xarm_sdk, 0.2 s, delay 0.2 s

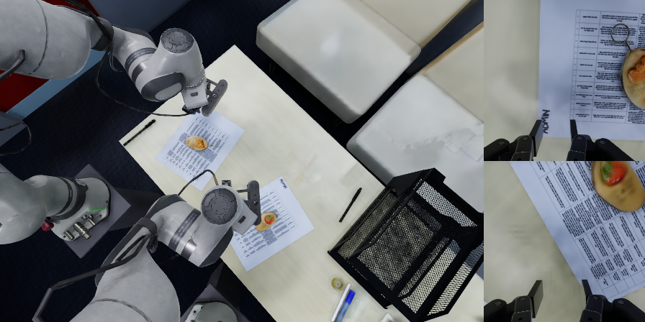R 318 -75 47, 2 1 -100, -72 -70 -2, 48. L 506 239 49, -3 1 -100, -98 -18 3, 36. Camera 340 -113 852, 14 12 -98, 67 -75 0
right.set_servo_cartesian([318.0, -74.7, 46.9, -178.9, -0.6, -45.7])
right.set_gripper_position(467)
left.set_servo_cartesian([505.9, 239.0, 48.7, 178.4, 0.7, -79.5])
left.set_gripper_position(344)

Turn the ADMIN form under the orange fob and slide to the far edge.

right.set_servo_cartesian([301.5, -15.8, 45.9, -178.3, -0.6, -62.2])
right.set_gripper_position(358)
left.set_servo_cartesian([527.3, 255.1, 33.9, 177.7, 0.2, -82.4])
left.set_gripper_position(274)
